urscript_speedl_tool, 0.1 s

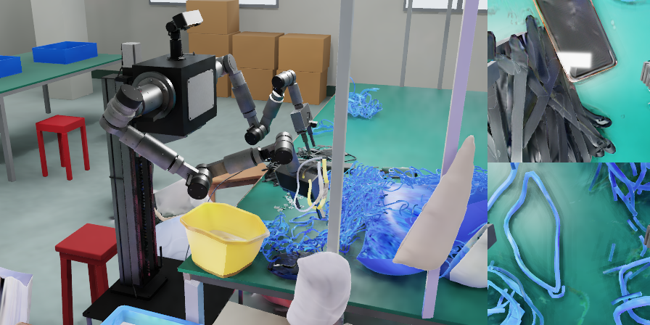R 220 774 1646, 32 91 28, 67 0 -75, 92. L 281 705 2118, 31 95 -10, -31 0 -95, 92. Camera 869, 0 34 94, 100 0 0

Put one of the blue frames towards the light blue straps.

speedl(in_tool([0.002, 0.012, -0.009, 0.00, 0.00, 0.00]), a=5) # right
rq_move(8) # right
speedl(in_tool([0.000, 0.000, 0.000, 0.00, 0.00, 0.00]), a=5) # left
rq_move(0) # left
